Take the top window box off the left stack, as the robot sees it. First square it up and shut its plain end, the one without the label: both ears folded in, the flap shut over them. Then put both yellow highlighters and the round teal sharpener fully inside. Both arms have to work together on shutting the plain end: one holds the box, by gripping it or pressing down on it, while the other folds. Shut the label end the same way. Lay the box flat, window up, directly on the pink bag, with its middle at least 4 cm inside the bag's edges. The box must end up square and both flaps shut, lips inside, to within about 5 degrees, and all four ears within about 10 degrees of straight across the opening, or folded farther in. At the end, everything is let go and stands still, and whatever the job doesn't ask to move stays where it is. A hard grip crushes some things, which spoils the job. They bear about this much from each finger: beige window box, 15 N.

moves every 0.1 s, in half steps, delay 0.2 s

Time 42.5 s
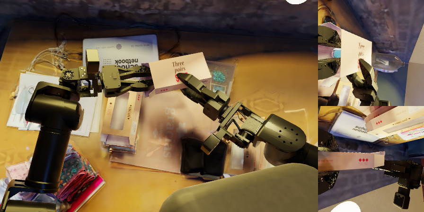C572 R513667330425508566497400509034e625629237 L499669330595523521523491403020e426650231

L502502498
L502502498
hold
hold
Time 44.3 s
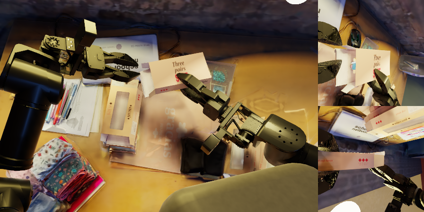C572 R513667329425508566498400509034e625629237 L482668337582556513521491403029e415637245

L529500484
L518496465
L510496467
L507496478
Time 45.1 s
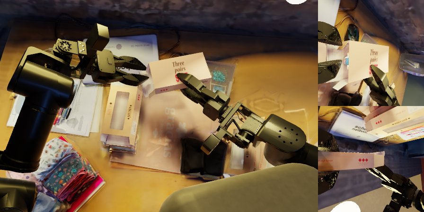C572 R513667329425508566498400509034e625629237 L490669333581557512521490403029e417639243

L491496481e497508482
L460492463e478504461
L460490439
L477488420
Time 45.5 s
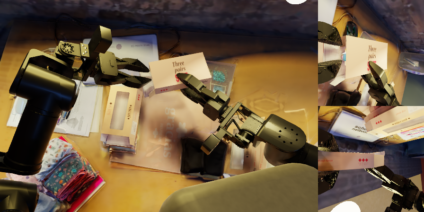C572 R513667329425508566498400509034e625629237 L490668330582556512521490403029e416640241

L503492428
L513496447
L527498478
L534500502
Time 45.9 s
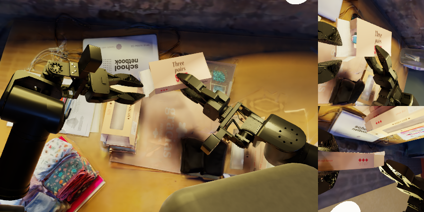C572 R513667329425508566498400509034e625629237 L488666316582556512521490403029e412641230

L516502525
L494502538
L488504537
L496502528
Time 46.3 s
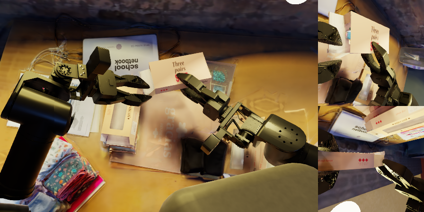C572 R513667329425508566498400509034e625629237 L491667317582556512521490403029e414642231

L507500520
L511500519
L517500515
L519500511
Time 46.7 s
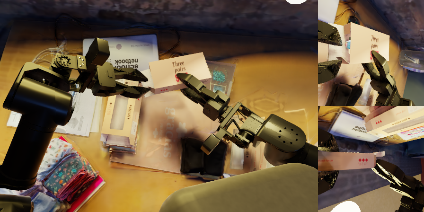C572 R513667329425508566498400509034e625629237 L491667323582557513522490403029e415641235

L484494505503498486500
L446490501506498474500
L424506501504494468500
L430516502506492466500
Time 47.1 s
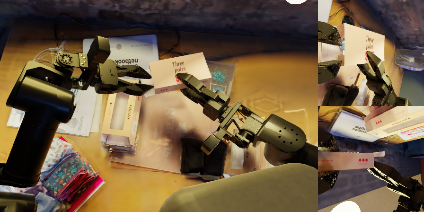C572 R513667329425508566498400509034e625629237 L491666324585551513520491402029e416642235

L458516499501494480500
L482508501498496494500
L498494502
L498496502
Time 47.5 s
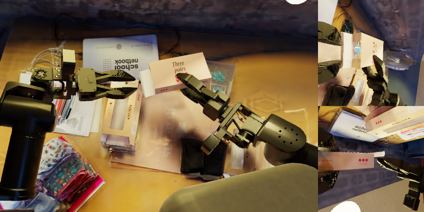C572 R513667329425508566498400509034e625629237 L481668324592535517521490403029e417645227

hold
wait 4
L516508503503498490500
L530518504503498480500
L526522502501498486500
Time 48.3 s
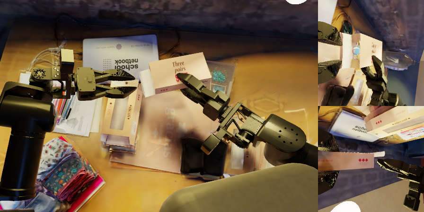C572 R513667329425508566498400509034e625629237 L481668325593533517522491403029e417646227

L514514499
L496512498500500502500
L484520493498500506500
L488532493
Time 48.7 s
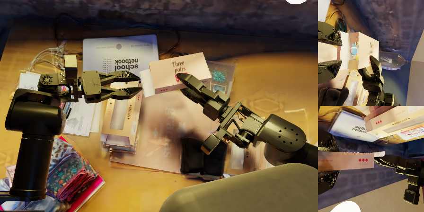C572 R513667329425508566498400509034e625629237 L485670325595526519522491403029e421648226

L498538496
L518524499
L536506504
L528480506
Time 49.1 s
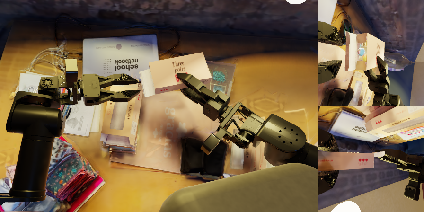C572 R513667329425508566498400509034e625629237 L483675324594528519522490403029e421648226

L512466505500502504500
L504464506
L502468506
L508474506
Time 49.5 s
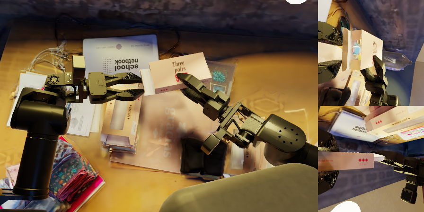C572 R513667329425508566498400509034e625629237 L488672325594529518522489403029e422648227

L512476507
L518480507
L524484508
L524490506
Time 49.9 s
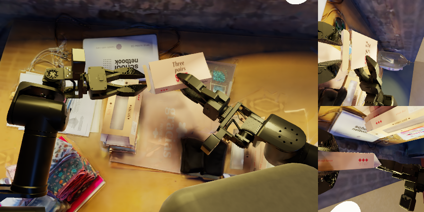C572 R513667329425508566498400509034e625629237 L489667326594530518522489403029e421648229

L524496504502500504500
L514500503
L508498501
L504498498
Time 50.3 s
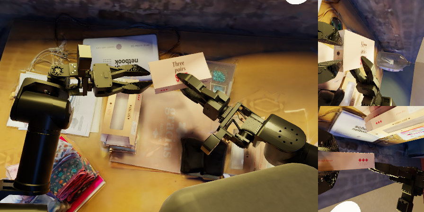C572 R513667330425508566498400509034e625629237 L493665327593531519523490403029e422648230

L504500498
L504500498
L504500498
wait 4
L478494501500502504500
L454488501499502510500
R498508502484512499500 L418484491501502516500
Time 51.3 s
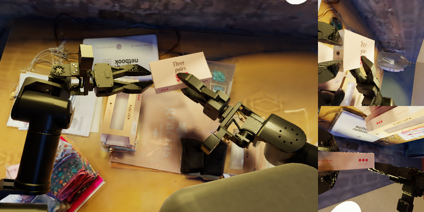C572 R513667330425508566498400509034e625629237 L493665327593532518522490403029e421647230

R496516504470522500500 L395482477503504518500
R486516497453534507500 L384486463503504516500
R486522501441544508500 L383488453505504516500
R478518495437544516500 L387490449505506514500
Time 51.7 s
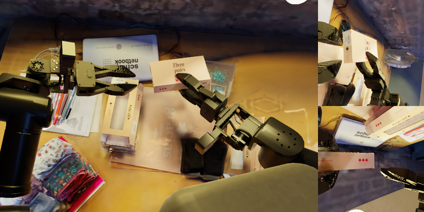C572 R513670331434520572499403526034e623631237 L479662323591540514518494402029e413642228

R478516497436544522500 L391490451505506514500
R482516499438544530500e396566497 L414494467503502512500
R482514499442546534500e384564491 L435496478501500508500
R492522497441548540500 L467498490
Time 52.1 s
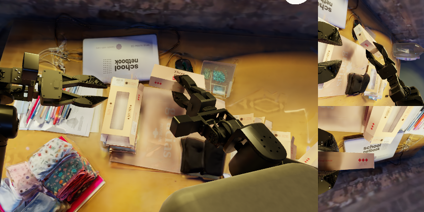C572 R510677330455549574523426563034e608642237 L459659312587548510512499401029e404636220

R490522497445546545500 L482500501e480478493
R496528496447546549500 L490500503e478476495
R495532492449546553500 L488504501
R499538486450546555500 L492504501
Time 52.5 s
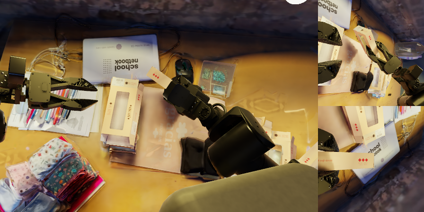C572 R507681329460566564561468572034e585653233 L454658310587549510512500401029e401633217

R499540482452546557500 L494502502
R499542478456546559500 L496500502
R502542476454552565500 L496500502e486484495
R502546468453558575500e519512417 Le486482497
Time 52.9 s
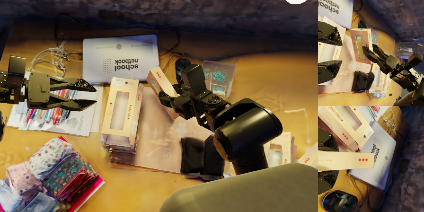C572 R504686326451568555583515554034e569657224 L454659310586550510512500401029e400631217

R503554460453562581500e515510391 L498504498
R509564454459554572500e507504384
R507566450469540552500
R498544468484522529500
